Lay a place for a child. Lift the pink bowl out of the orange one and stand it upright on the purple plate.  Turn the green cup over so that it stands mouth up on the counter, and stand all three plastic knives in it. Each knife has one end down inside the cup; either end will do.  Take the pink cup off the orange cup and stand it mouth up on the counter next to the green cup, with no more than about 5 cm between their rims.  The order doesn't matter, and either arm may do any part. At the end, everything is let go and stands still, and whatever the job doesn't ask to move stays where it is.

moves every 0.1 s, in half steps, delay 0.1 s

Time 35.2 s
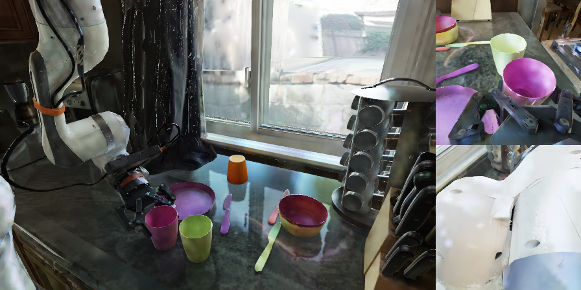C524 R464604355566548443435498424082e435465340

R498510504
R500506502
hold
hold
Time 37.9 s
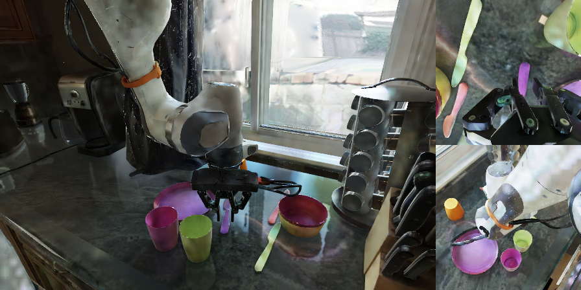C524 R500610370500600499401501511033e447457319

R501526506
R501518506
R500514504
R500510504
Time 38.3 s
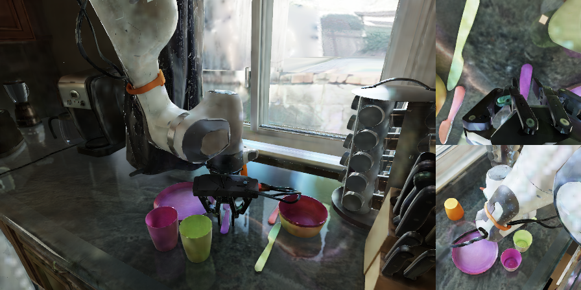C524 R500614370500600499401501511033e449459322

R500508504
R500506504
R500506504
R500506504
R500506504
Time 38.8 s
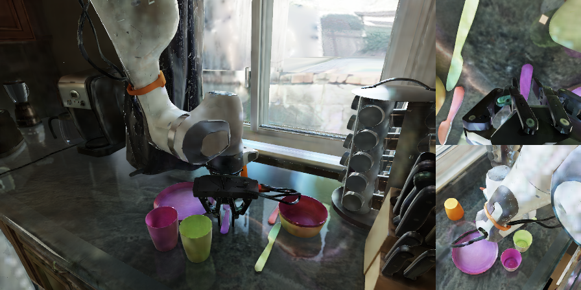C524 R500614370500600499401501511033e450459322

R502504502
hold
hold
hold
